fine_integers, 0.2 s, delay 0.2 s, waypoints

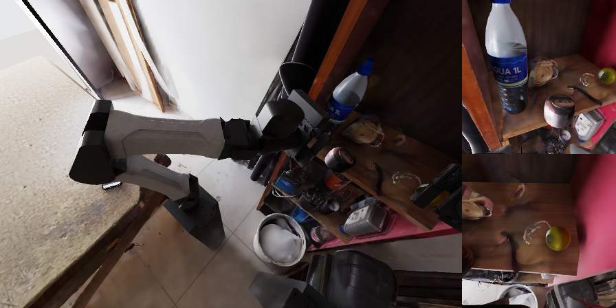R 336 -255 329, 74 -2 -67, -1 -100 2, 74. L 313 47 323, 86 -40 -31, -41 -91 3, 74. Camera -42 17 729, 40 35 -85, 66 -75 0
33622,-25511,32904,28558,31,12614,7384,31333,4652,32289,23019,-4639,16526,7365

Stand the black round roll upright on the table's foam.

33621,-25511,32901,28558,31,12613,7384,33613,-1959,23880,22790,-5061,16974,7365
